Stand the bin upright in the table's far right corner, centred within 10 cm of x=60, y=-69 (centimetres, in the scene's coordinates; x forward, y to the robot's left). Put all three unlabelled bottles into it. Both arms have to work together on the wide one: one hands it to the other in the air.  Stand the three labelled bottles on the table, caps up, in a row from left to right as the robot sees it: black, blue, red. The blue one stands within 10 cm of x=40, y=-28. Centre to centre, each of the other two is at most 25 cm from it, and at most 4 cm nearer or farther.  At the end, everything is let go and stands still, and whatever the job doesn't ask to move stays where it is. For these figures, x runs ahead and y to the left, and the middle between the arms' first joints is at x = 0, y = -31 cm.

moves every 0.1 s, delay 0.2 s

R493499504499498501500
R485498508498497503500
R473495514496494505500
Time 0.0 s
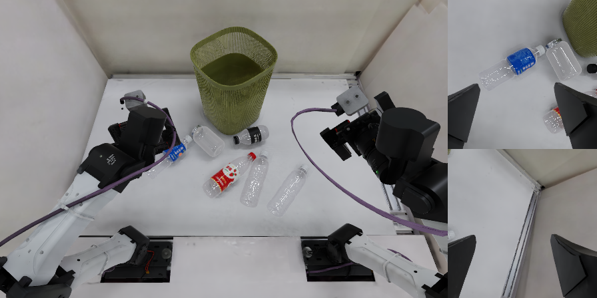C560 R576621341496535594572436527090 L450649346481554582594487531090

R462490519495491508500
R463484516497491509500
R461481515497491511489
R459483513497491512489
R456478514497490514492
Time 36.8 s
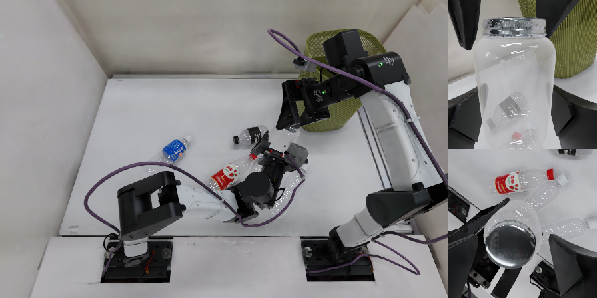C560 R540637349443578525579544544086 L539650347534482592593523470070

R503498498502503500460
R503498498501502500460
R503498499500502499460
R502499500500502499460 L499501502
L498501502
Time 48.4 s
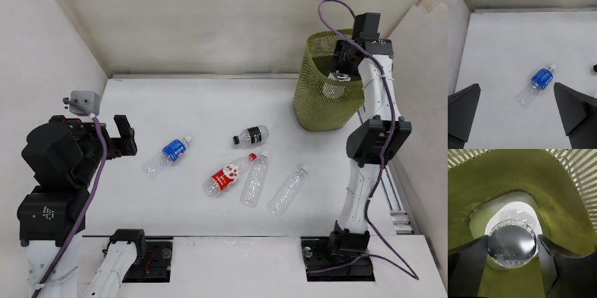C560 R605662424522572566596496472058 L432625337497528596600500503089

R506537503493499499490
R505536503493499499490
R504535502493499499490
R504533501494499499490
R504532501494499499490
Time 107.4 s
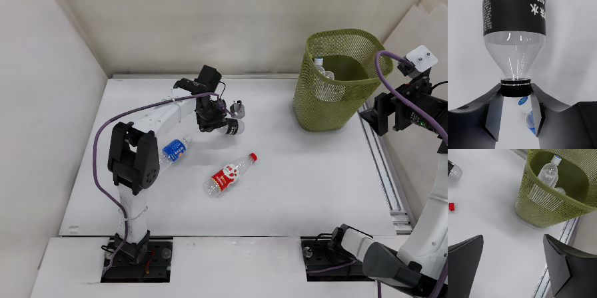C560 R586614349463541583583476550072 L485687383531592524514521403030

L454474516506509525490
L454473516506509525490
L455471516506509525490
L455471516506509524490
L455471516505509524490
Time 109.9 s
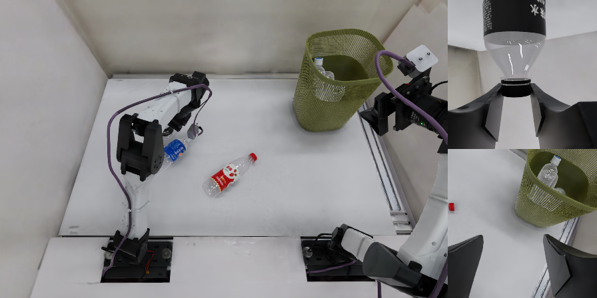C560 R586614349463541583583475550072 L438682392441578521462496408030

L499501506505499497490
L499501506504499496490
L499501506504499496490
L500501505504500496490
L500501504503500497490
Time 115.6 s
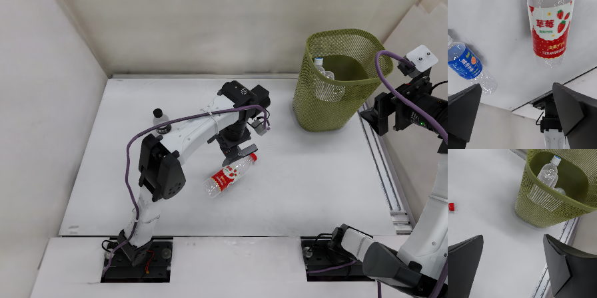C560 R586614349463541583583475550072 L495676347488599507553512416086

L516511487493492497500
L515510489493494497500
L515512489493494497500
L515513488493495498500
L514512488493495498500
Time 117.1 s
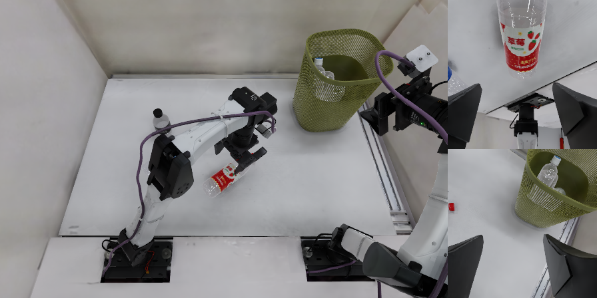C560 R586614349463541583583475550072 L503682342491600497565503424086

hold
hold
hold
L500499502
L500499502
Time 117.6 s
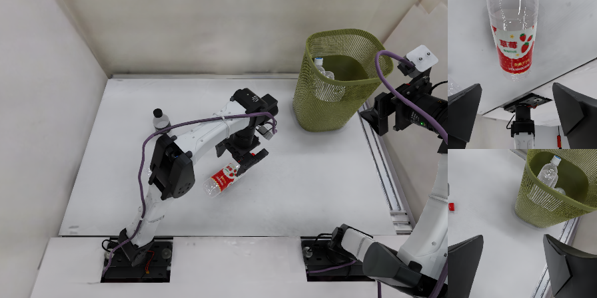C560 R586614349463541583583475550072 L504683341492600494566501425086

L500499502
L500499502
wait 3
L500505502
L500511502
L499522501501501500500
L496532499
L494535498501502500500
L495531500503502498500
L498526502505502496500
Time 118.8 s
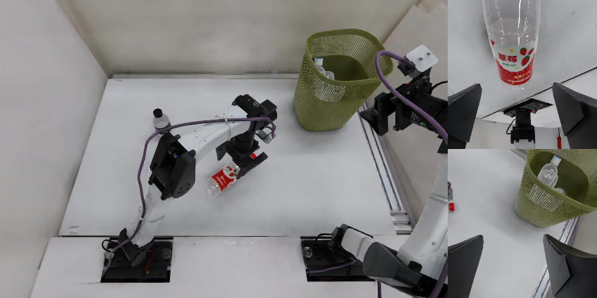C560 R586614349463541583583475550072 L503691340491599493566501425086

L500520504506502495500
L501511505505502495500
L501508505505502496500
L500507504504502497500
L497508501503502498500
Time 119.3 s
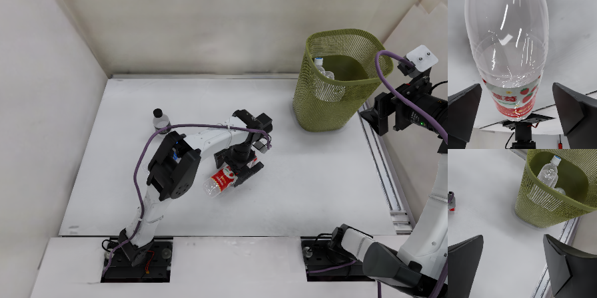C560 R586614349463541583583475550072 L503703340491599494566501425086

L495507500
L495504500
L496503500
L495503500
L494505499
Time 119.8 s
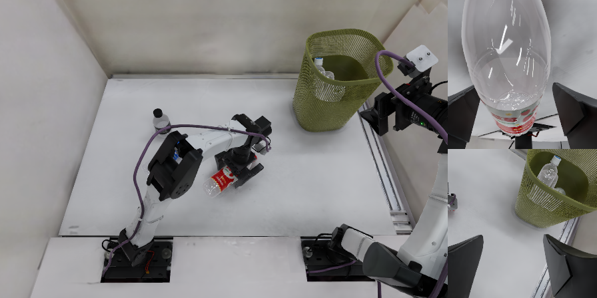C560 R586614349463541583583475550072 L504708340493600496566501425086

L493505498
L494502499
L494500499
L494498499
L493498498
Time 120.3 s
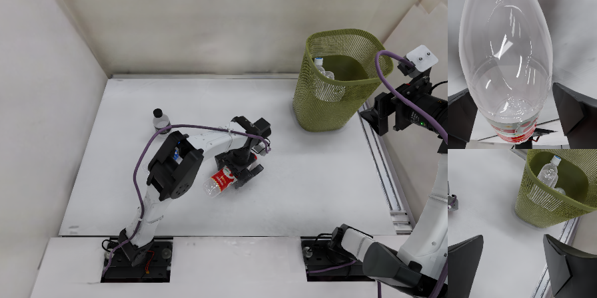C560 R586614349463541583583475550072 L504710341494600496566501425086

L493498498500502501460
L493497498500502501460
L496495500501501500460
L498494501501501500460
L499495502501500500460
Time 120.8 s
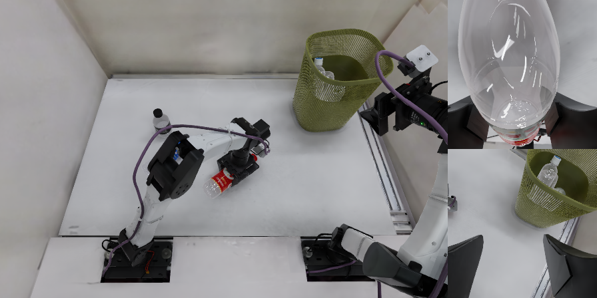C560 R586614349463541583583475550072 L503711340493600496565501424053

L499497502501500500460
L499499501
hold
hold
hold
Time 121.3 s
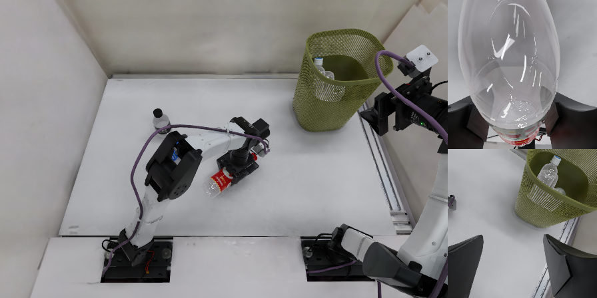C560 R586614349463541583583475550072 L502710340494600497564501423053

hold
L500492500
L500484500
L501475501501500499490
L504467503502500497490
L510462510507499492490
L515460515510499489490
L520463522514499485490
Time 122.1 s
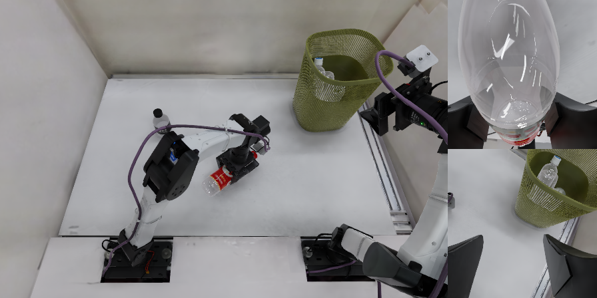C560 R586614349463541583583475550072 L502705340495600498564502423053

L527466528517499481490
L532471534519499479490
L536475537521499477490
L536480538521499477490
L536484538521499478490
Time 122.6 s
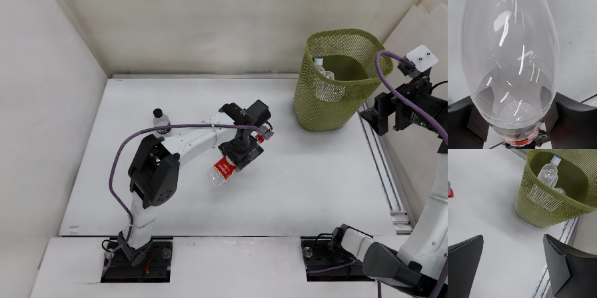C560 R586614349463541583583475550072 L508691347513598514566502425053

L539484540521499477490
L541482543522499476490
L542480544523499475490
L543477544524500474490
L544475545525500473490
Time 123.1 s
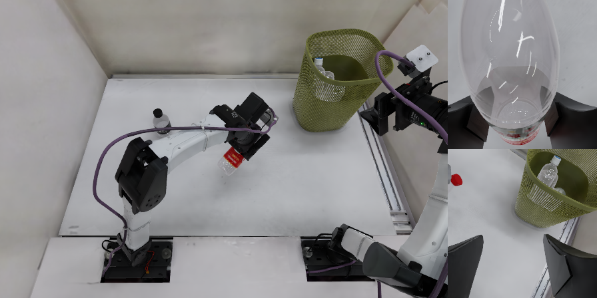C560 R586614349463541583583475550072 L517686357533588534567503426053

L545473545525500472490
L545471546526499472490
L544469545526499472490
L544469544526500471490
L542472543526500471490
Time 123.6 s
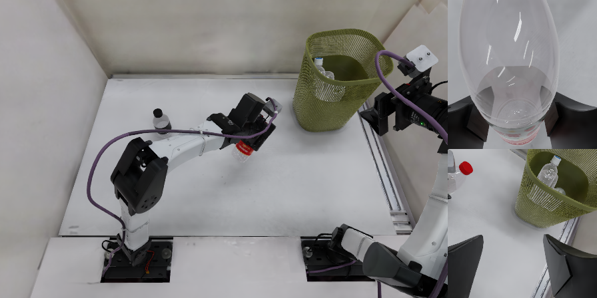C560 R586614349463541583583475550072 L529682371553564555569504428053

L541478542525500472490
L540486541524500473490
L539496537523500474490
L537501534522500474490
L532505529521500476490
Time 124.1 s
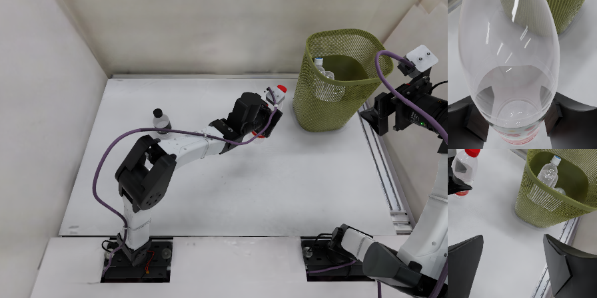C560 R586614349463541583583475550072 L540674384566531569571503430053

L527505526520500477490
L520508519516501481490
L514508513513501484490
L510505509510501487490
L509503505507501490490
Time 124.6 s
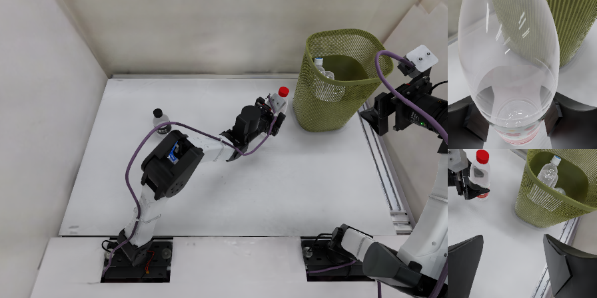C560 R586614349463541583583475550072 L547681392569510572572503431053

L508506502505501492490
L507511501503501493490
L507515501503501494490
L506519500502502495490
L506520500501502496490
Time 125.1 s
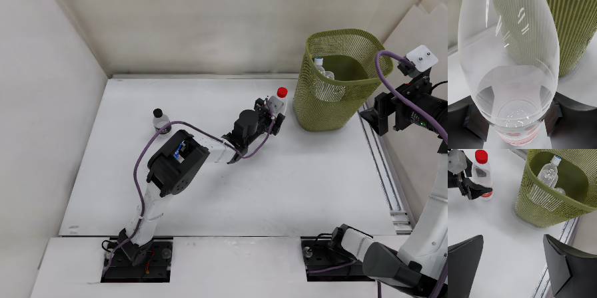C560 R586614349463541583583475550072 L548681393569501573573503431053

L505518499501502496490
L505515499501501496490
L505514499501501496490
L505514499501501496490
L505514499500502497490
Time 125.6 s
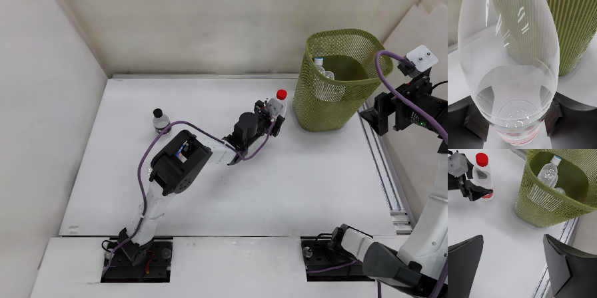C560 R586614349463541583583475550072 L549684394569500573573503431053

L505514499500502497490
L505514499500502497490
L504513499500501497490
L504506498501501497490
L503497498501501497490
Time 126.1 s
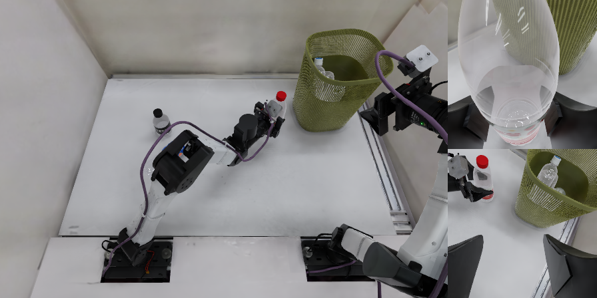C560 R586614349463541583583475550072 L549687394569499573573502431053

L503497498
L502497498
L502497499
L501498499
L501498500
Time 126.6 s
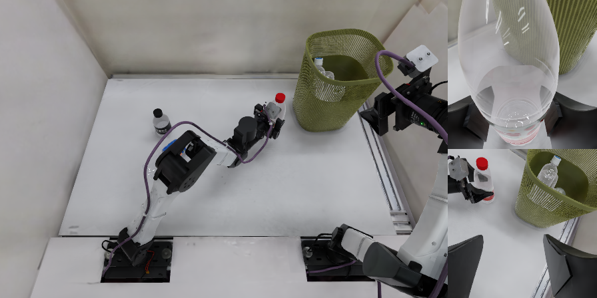C560 R586614349463541583583475550072 L550688394569497572572501431053

L501498500
L500498500
L500498500
L500498501
L500498501
L500498501
L500498500
L500498500
L500498500501500500538
L500498500500500500538
L500498500500500500535
L500498500
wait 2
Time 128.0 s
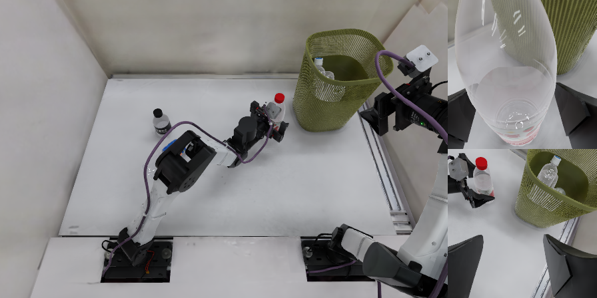C560 R586614349463541583583475550072 L550688394569497572572501431089

hold
L495495495
L489491489
L480485480
L472476472
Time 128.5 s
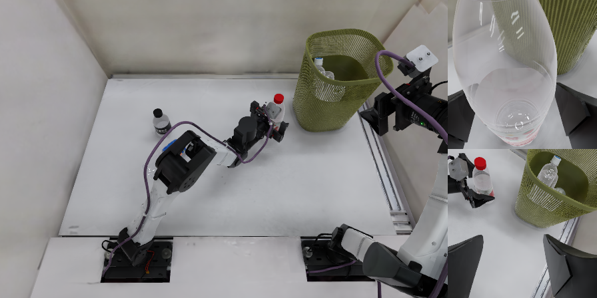C560 R586614349463541583583475550072 L549688394569498572572501431089

L478467479503500497500
L479460480505500496500
L478463479505500496500
L473476475501500500500
L471478477499500502500
